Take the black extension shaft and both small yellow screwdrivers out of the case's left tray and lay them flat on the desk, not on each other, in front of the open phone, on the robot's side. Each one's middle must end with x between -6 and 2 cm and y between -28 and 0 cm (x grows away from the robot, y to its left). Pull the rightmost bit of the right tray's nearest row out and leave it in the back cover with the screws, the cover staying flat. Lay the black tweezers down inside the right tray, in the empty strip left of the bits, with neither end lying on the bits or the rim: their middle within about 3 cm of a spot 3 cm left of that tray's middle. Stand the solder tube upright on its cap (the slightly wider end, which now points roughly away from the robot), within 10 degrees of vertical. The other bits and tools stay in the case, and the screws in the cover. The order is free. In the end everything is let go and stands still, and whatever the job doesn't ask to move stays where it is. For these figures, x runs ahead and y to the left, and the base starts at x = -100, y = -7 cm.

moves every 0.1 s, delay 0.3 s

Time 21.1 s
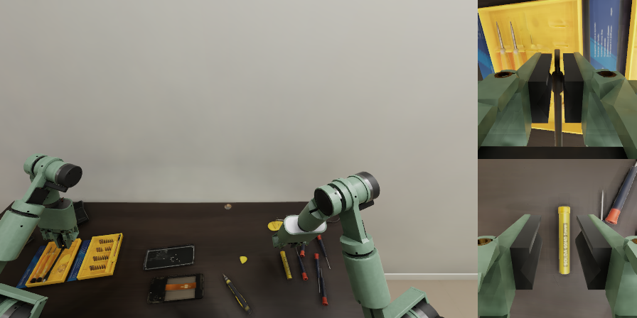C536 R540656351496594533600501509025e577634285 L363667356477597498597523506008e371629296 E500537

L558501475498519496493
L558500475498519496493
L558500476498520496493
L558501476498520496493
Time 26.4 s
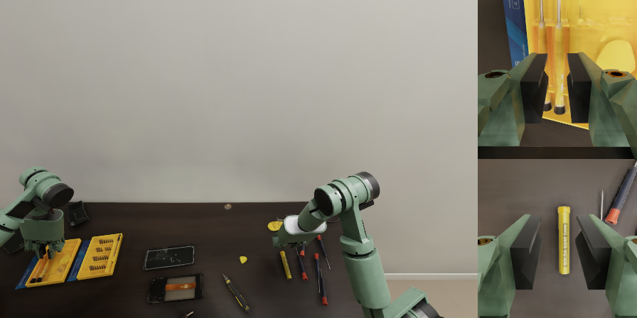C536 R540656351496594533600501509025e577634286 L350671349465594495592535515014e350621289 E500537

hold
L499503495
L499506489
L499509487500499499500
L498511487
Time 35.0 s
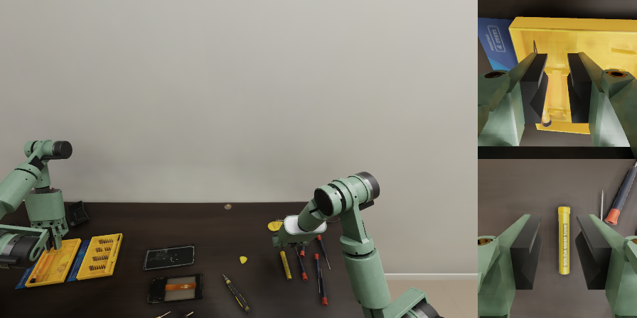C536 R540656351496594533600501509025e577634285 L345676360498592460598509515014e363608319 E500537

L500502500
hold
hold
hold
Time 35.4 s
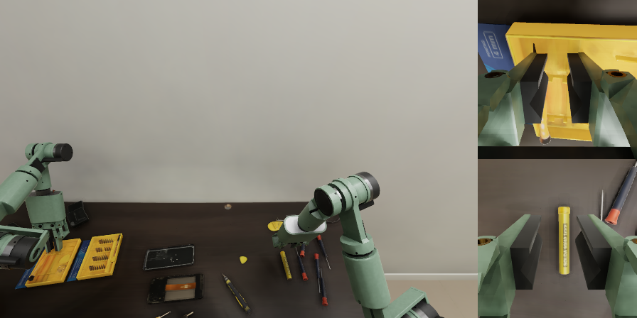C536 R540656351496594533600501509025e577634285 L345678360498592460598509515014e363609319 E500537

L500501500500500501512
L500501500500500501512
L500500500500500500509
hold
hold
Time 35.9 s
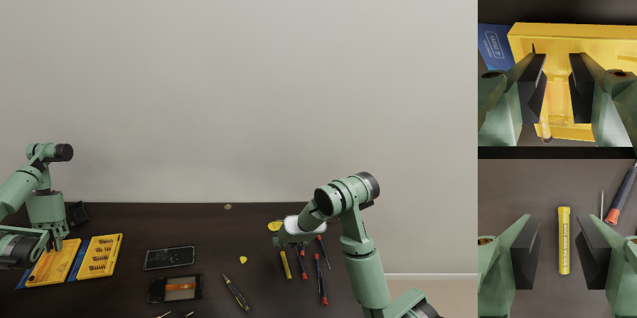C536 R540656351496594533600501509025e577634285 L345678359497592460598510515019e363609319 E500537

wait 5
L500496500
L500492499
L502484492503500503500
L502478487505499506500
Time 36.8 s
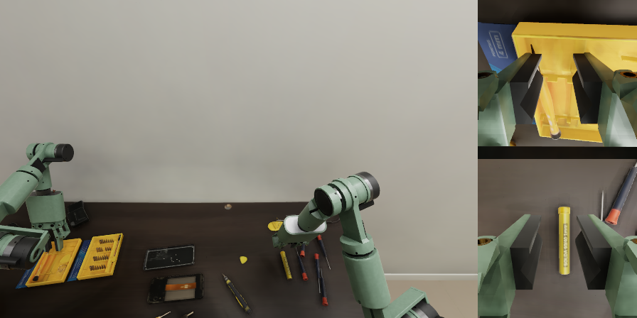C536 R540656351496594533600501509025e577634285 L345678359497592460598510515023e363609318 E500537

L502485482511499512495
L503492480517498518495
L504497480516498518492
L502499482514498516495
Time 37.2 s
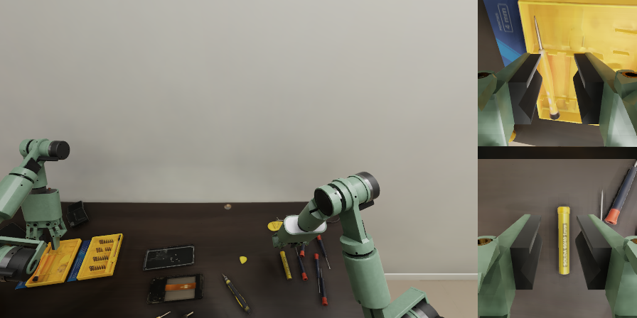C536 R540656351496594533600501509025e577634285 L346671357491594467597515517023e363614312 E500537

L500504489509499510500
L497510493503500504500
L497506497
L499502499
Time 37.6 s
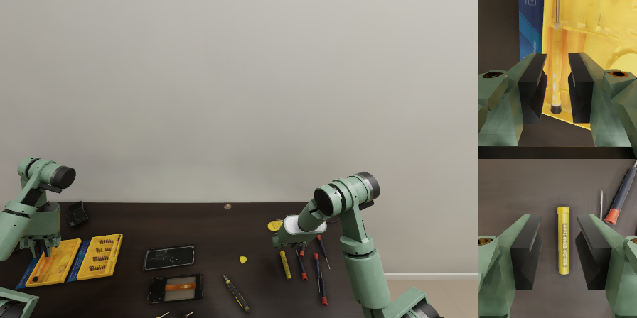C536 R540656351496594533600501509025e577634286 L347670349468594487590534526015e365627295 E500537

hold
hold
hold
L500503494500501502500
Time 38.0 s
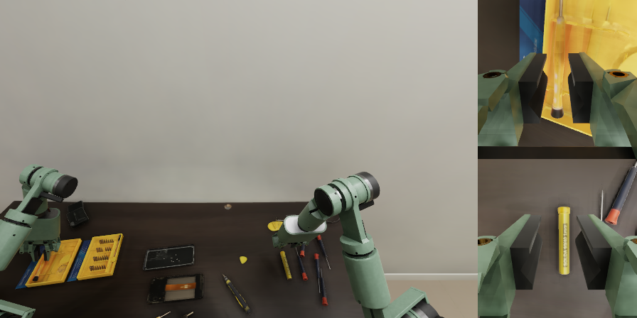C536 R540656351496594533600501509025e577634285 L346672348466593489590536527015e365629290 E500537

L500507490
L500510488499501502500
L499511488499501503500
L499509492
L498506497
L498505499
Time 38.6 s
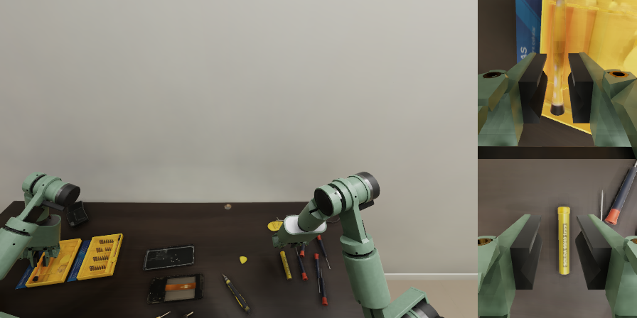C536 R540656351496594533600501509025e577634285 L346675344463592489589539525015e366631286 E500537

L498505499
L498503500500500500484
L499501500500500500484
L501500500500499500492
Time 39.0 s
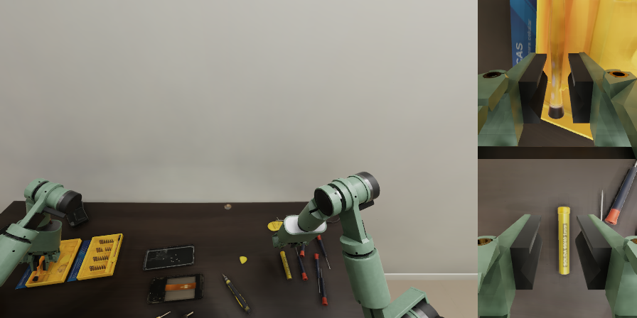C536 R540656351496594533600501509025e577634285 L345677343462592489588540525015e365632284 E500537

L500500500500499500492
L500500500500500499492
L500496500
L500493500
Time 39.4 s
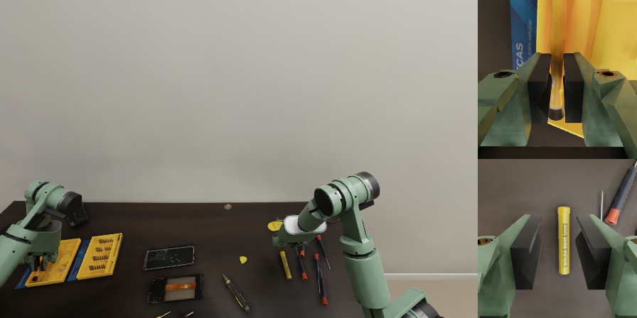C536 R540656351496594533600501509025e577634285 L345678343461592489588540525008e365632283 E500537

L500488500
L500484500
L500486501
L500489501
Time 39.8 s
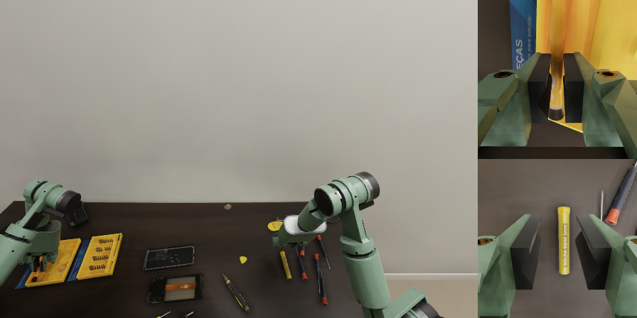C536 R540656351496594533600501509025e577634285 L345676342462592489588540525008e365632284 E500537

L500494500
hold
hold
hold
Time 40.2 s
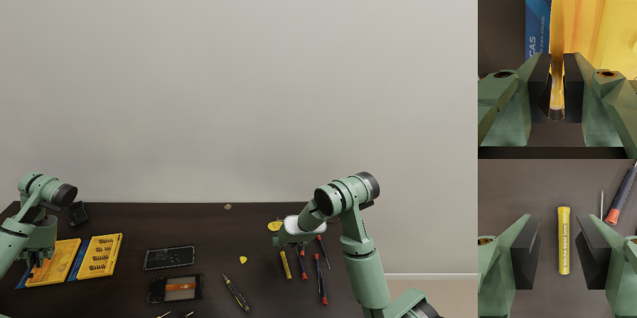C536 R540656351496594533600501509025e577634285 L345671343462592489588539525008e365631286 E500537

L507498497500502500492
L513496494500503499492
L526493487500507498492
L536490481499510497492
L544492477498517494492
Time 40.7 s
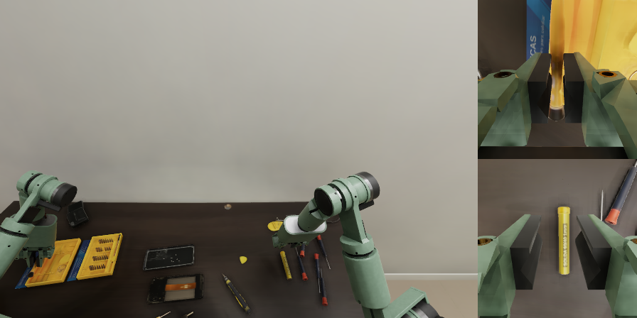C536 R540656351496594533600501509025e577634285 L347670342462592490589539524008e366631286 E500537

L549494475498524492492
L547498475498526491492
L543500477498527491492
L541501478498527491492
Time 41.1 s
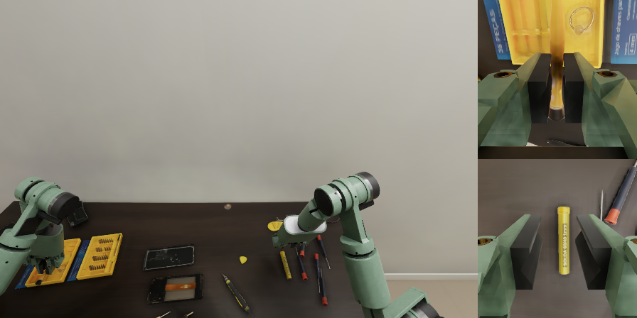C536 R540656351496594533600501509025e577634286 L363666334467594496594533503008e370634281 E500537

L541501478498527491492
L541500478498527491492
L541500478498527491492
L552504471497527490492e643496463
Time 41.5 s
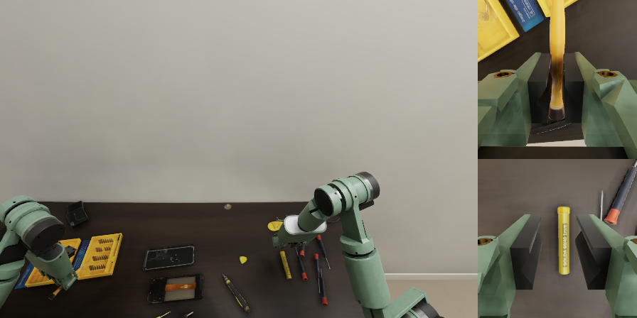C536 R540656351496594533600501509025e577634285 L382666324480598504591520463008e377637273 E500537

L560507461495532489492e589480447
R501499499 L564516459495528490492e526477431
L552518469498516493492
R500503500 L538519476499511496492
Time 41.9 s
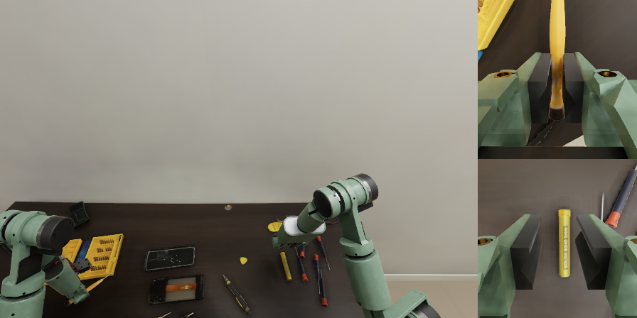C536 R540657351496594534600501510025e578633284 L403669315497600506564506424008e407641259 E500537

R500506500 L529520481499506498492e488496469
R500506500 L515516488e482498482
R500504500 L504512495
R500502500 L501506499500500500514
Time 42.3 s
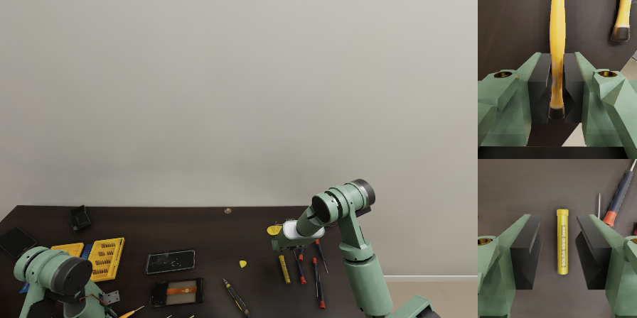C537 R536664349496594533600501509025e575639280 L418686303506600504550501414008e407645239 E500537

L500501499500500500507e493500500
L500500500500500500505e493500502
hold
hold
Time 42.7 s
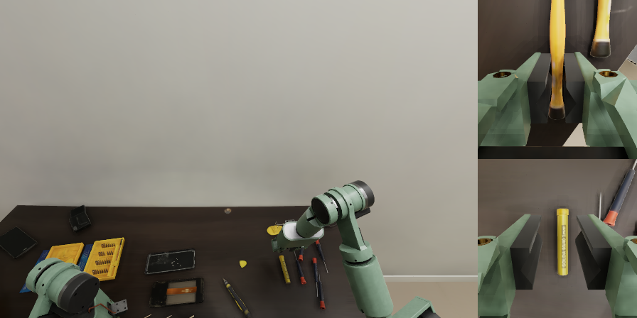C537 R536665349496594533600501509025e575639279 L419689302506600504550500413012e403644235 E500537

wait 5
L499492500
L497485500
L481484500500502501500e523499508
L466484500500503501500e522489502
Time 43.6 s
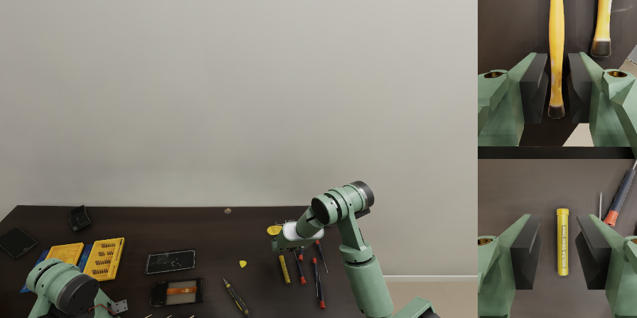C537 R536665349496594533600501509025e575639279 L419689302506600503550500413015e403644235 E500537

L456487499499504501500
R500498499 L447489498500509501500
L443493498500511502508e459489499
R500503500 L442496498499511503508
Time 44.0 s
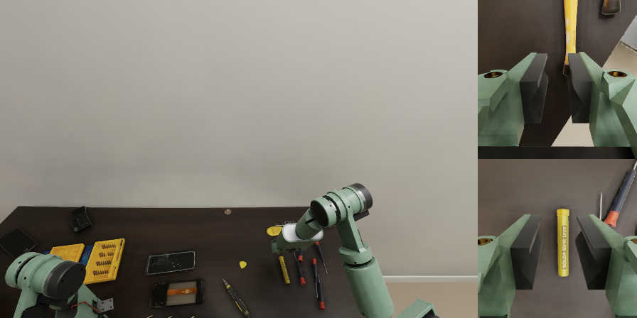C538 R536668350496594534600501510025e576640278 L409685302505600502546500411015e406645237 E500537

R500507500 L443499499499510503509e442496501
R500507500 L442500499499510502506e437492496
R500505500 L449501498499506502500
R500503500 L459501499500502501500
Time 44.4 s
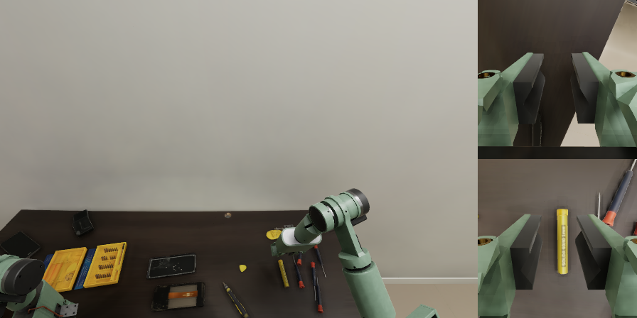C537 R537672350496594533600501510025e578642277 L385689301502600501530501405020e391646236 E500537

L476506499
L491511499
L498507499
Le494498498
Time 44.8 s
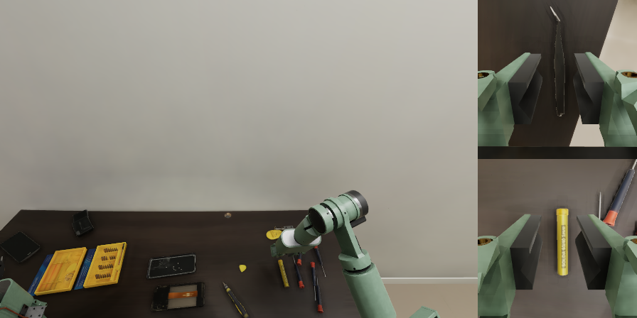C537 R537673350496594533600501510025e578642276 L366689301501600501523501403024e373643234 E500537

Le494498499
hold
hold
hold
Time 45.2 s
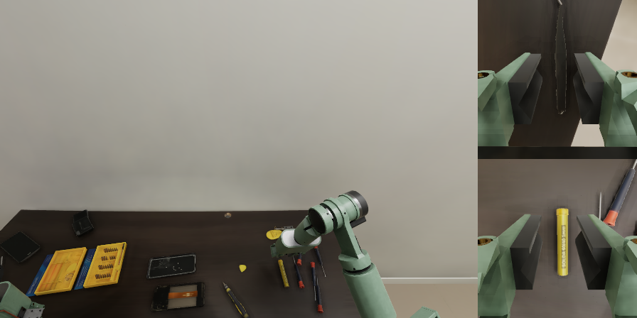C537 R537674350496594533600501510025e578642276 L364692301501600501523501403024e372642232 E500537

L501505499499499501500
L503511499499498501500
L502512499
L500512499
L500509499
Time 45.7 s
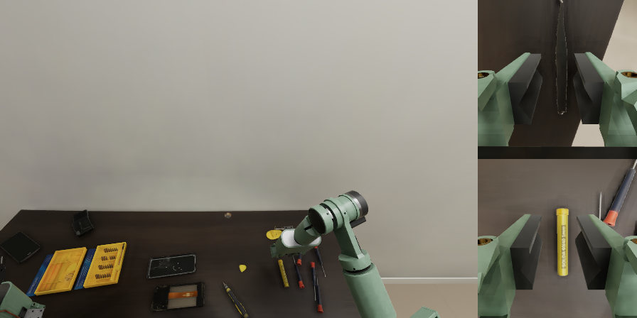C537 R537674350496594533600501510025e578642276 L364693301500600500524500403024e371642232 E500537

L500506499
L500503500500500500495e494497497
L500500500500500500495e494497498
L500499500500500500495
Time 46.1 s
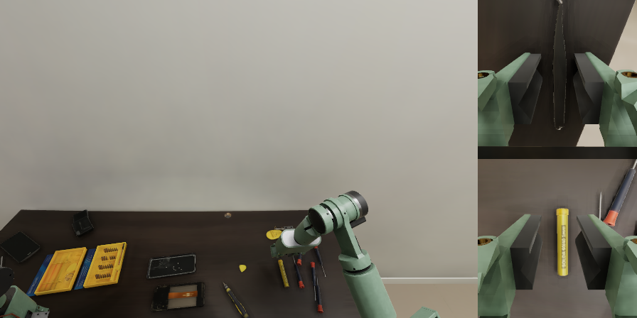C537 R537674350496594533600501510025e578642276 L365698300500600500525500403024e373642230 E500537

L500500500500500500492
L500500500500500500495
L500500501500500500492
L500500498500500500493
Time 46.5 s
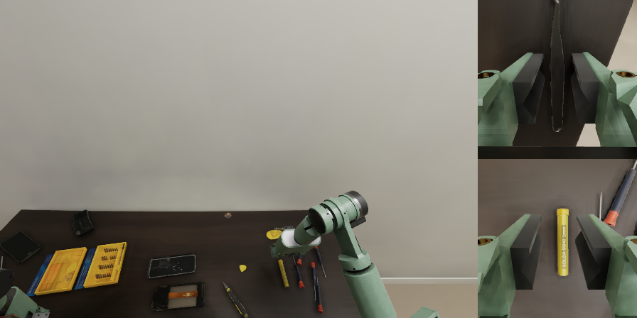C537 R537674350496594533600501510025e578642276 L365698300500600500524500403019e372641229 E500537

L500498499500500500495
L501498499500500500495
L501498500500500500495
L500499500500500500495
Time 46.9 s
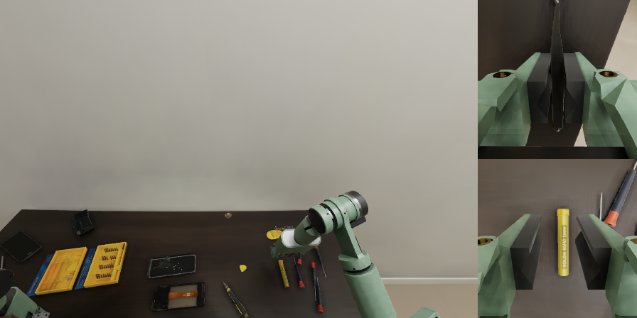C537 R537674350496594533600501510025e578642276 L365698300500600500524500403009e372641229 E500537

L500499500500500500495
L500500500500500500495
L500493500500500500506
L500485500
L500482501
L500482501
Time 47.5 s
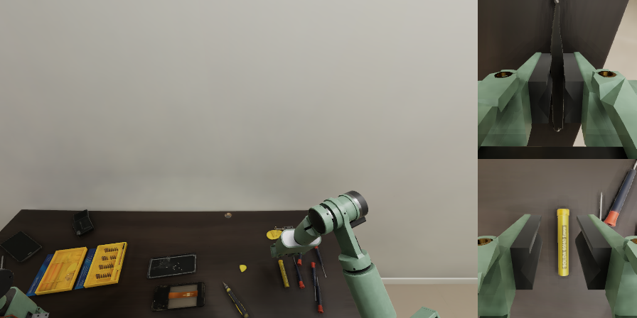C537 R537674350496594533600501510025e578642276 L365698300500600499524499403008e371641229 E500537

L500490500
L500497500
hold
hold
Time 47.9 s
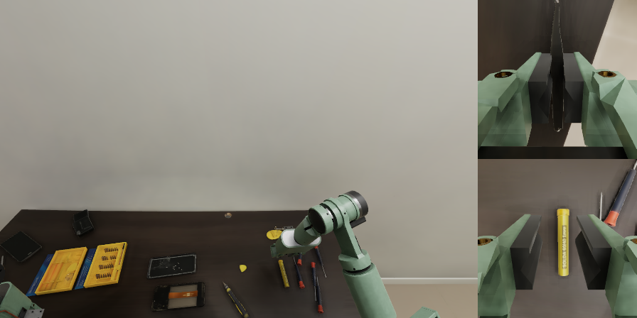C537 R537674350496594533600501510025e578642276 L365691300500600499524499403008e370642232 E500537

hold
L501497508500497500500
L502495515500494500500
L505492527500488500500
L507490535500482499500
L507491536500477499500
